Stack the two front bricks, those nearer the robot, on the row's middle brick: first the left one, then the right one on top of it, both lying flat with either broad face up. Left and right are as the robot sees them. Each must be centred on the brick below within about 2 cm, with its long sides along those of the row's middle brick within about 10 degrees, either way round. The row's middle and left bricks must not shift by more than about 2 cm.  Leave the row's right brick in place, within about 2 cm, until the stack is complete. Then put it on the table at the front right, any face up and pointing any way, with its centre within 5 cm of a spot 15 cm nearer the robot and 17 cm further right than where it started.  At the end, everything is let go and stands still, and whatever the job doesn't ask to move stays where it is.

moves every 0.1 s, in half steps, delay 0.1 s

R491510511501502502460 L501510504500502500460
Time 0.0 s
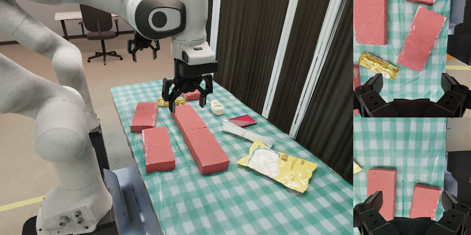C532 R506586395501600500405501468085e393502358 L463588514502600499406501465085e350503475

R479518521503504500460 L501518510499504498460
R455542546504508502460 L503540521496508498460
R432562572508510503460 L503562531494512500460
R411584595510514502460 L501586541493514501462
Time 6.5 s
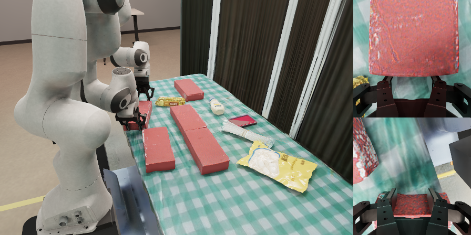C532 R449659477502597525400500505045e439506410 L453659540499596474400500505046e415502505

R500482534 L485506461
R496470532 L480494459
R492458531 L476482457
R485430529 L469452455
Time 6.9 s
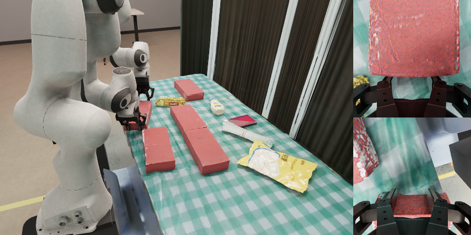C532 R449659477502597524400500505045e438506410 L453659540500597474400501505046e414502504

R480402525 L465426453
R482378526 L470402452
R490364522506500500500 L477388449
R494374518507500499500 L481402445493498498500
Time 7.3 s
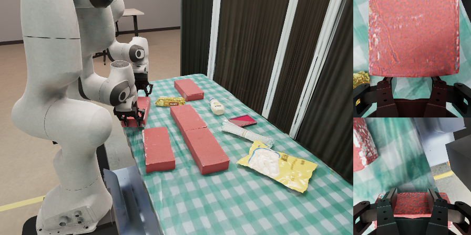C532 R447652478501597523400500505045e434502403 L451651541498597477400499505046e405498502

R497390515507500499500 L482420442493498498500
R496420514507498499500 L480450440493498498500
R496446514507498499500 L480476440493498501500
R495462515507498499500 L479492442494498502500
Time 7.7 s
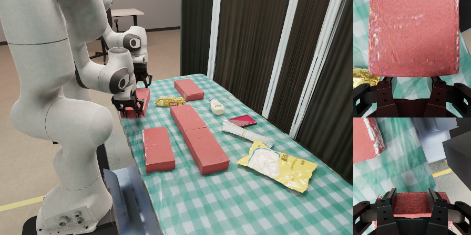C532 R447640478501597523400500505045e430497392 L451640541500597477400501505046e391495498

R494470518506498498500 L480500446493498504500
R496472520506498498500 L481502448493498504500
R497472521507500499500 L483502449493498504500
R497470521507500499500 L483502449493498504500
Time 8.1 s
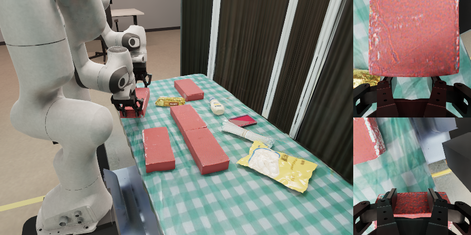C532 R447640477501597523400500505045e430497390 L451639540500597477400502505046e389495498

R498470523507500499500 L483502449494498502500
R510470521507498499500 L493502448494496502500
R524470519507496499500 L504502446494496502500
R554472514507492499500 L529500441494492502500
R583472510507488499500 L552500437494488502500
R612472507507484499500 L576502435494484502500
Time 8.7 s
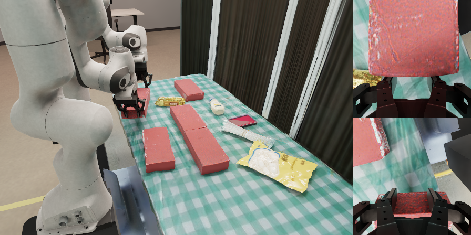C532 R450640476501597523400500503045e431497390 L452639539501597477400502503046e390495498

R631470508507482502500 L591506435493482504500
R641470511507480502500 L598510436494480505500
R645472515507480502500 L604514440494480505500
R643476519507480502500 L604514443497480505500
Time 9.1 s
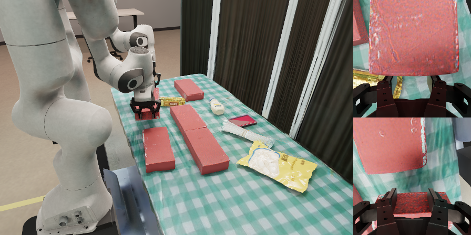C532 R468639472499597523400500495045e434497389 L466637535504597476400503495046e396496498

R640482522507480502500 L602514444497480505500
R634484524507480502500 L599514446497480505500
R631488527507480502500 L598514448497480503500
R623488529508480503500 L593512449497480503500
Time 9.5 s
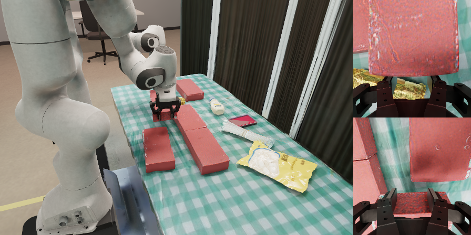C532 R489638468498597522401501486045e440498391 L481637531505597476401502486046e405497498

R615490530508482503500 L592512450497482503500
R604492532507484505500 L586512453497484503500
R592494534507484505500 L579514453497484503500
R581500536507486505500 L570518456497486503500
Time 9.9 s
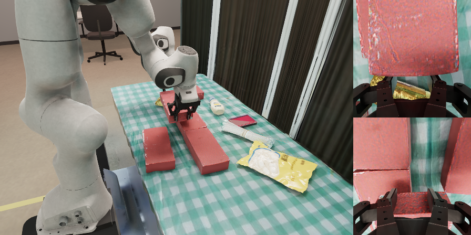C532 R507638466496598522402501478045e446501395 L493638528507597476402501478046e413500498

R573504535508486503500 L566522457498486501500
R561512537508488503500 L557528459498488501500
R551518538508490506500 L553532460498488501500
R532522541508492506500 L540536463500490500500
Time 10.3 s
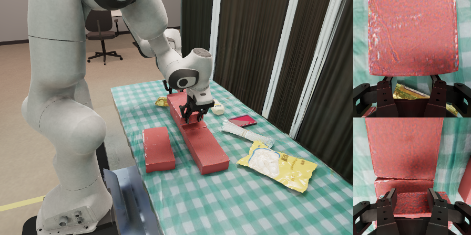C532 R519641465496598521404501473045e452504398 L501641525507597475404500473046e420503498

R518524542508494506500 L531538468499492498500
R504520544510496505500 L522534470
R497514545511496506500 L516530473
R495502546512498505500 L515518474
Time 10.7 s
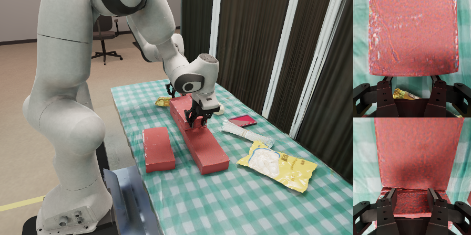C532 R523646464494598520404500471045e456507402 L504646524507597475405499470046e425505498

R495492546511498504500 L515508474
R495488546513498502500 L513502475
R494486545511498504500 L512500474
R494486545511498504500 L512500474
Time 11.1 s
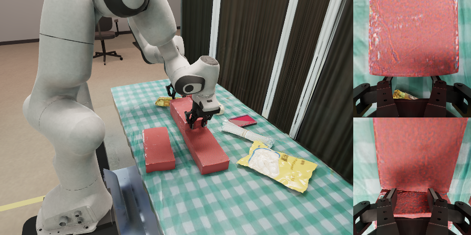C532 R523648464494598520404500470045e457508403 L504648524507597475405499470046e427506498

R494486545511498504500 L512500474
R494488545511498504500 L512500474
R491488545511498504500 L512500474
R496490530511498504500 L506496489
R502492514511498504500 L501490504
R506490500511500504500 L497488518
R510486487510500502500 L492484531
R505468475508498503500 L488464529
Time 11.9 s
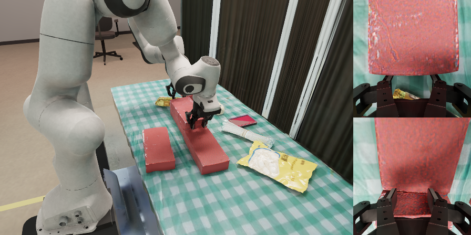C532 R524648464493598521404500470045e458508403 L504648525507597475405499470046e426506498

R497448469508498503500 L485442526
R466434445508500509480 L471418485502502499500
R435422421506502513480 L457400447502506499500
R405432389504504517483 L438406403502506499500
